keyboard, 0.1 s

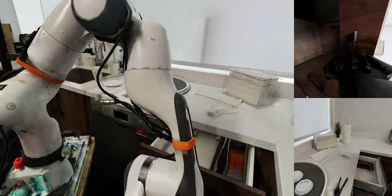R 118 554 460, 46 50 73, 27 -86 43, 40. Camera 432, 0 39 92, 100 0 0

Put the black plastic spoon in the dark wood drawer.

-
